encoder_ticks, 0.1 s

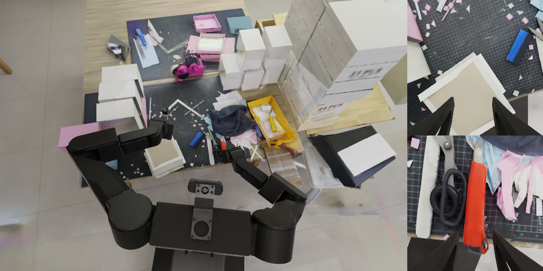R joints -31 25 62 -91 -41 -32 63, 433 -100 51, 36 14 -92, 37 -93 0, 42. L joints 65 -46 -86 108 81 58 -58, 453 223 196, 30 -2 -95, -8 -100 0, 46. Camera -84 -2 1266, 45 3 -89, 10 -99 2
1698,2336,2753,1011,1580,1679,2761,42,2789,1527,1072,3278,2972,2705,1386,46

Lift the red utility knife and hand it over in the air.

1713,2325,2750,1039,1573,1677,2735,43,2789,1527,1072,3278,2972,2705,1386,46
